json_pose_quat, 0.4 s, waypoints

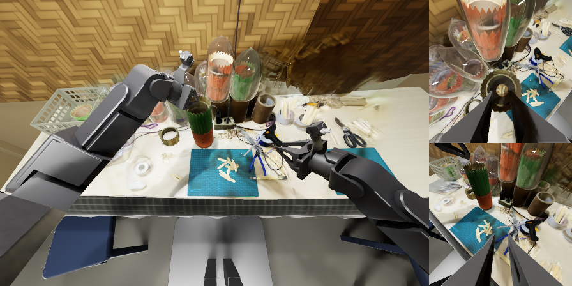R 416 -180 255, 70 48 -53, 57 -82 0, 23. L 591 96 294, 52 -45 -73, -65 -76 1, 31. Base. Camera 221 26 614, 51 0 -86, -1 -100 0
{"right": {"position": [0.416, -0.180, 0.255], "rotation": [0.143, -0.836, -0.259, -0.463], "gripper": 0.023}, "left": {"position": [0.591, 0.096, 0.294], "rotation": [0.131, 0.871, -0.322, 0.346], "gripper": 0.031}, "base": [0.000, 0.000, 0.000]}

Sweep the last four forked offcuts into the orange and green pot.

{"right": {"position": [0.417, -0.179, 0.255], "gripper": 0.024}, "left": {"position": [0.584, 0.102, 0.321], "rotation": [0.134, 0.868, -0.326, 0.349], "gripper": 0.032}}
